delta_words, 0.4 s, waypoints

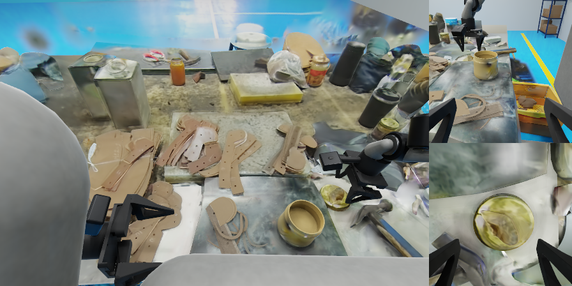R 357 487 319, -12 99 -1, 9 2 100, 78. L -81 377 145, 99 8 8, 8 0 -100, 89. Base. Camera 542, 1 71 71, 100 -1 0

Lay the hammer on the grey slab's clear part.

R right 39 up 31 near 37 tipaway 1 cw 28 tipleft 14 close 17 L right 0 open 1 B500500500
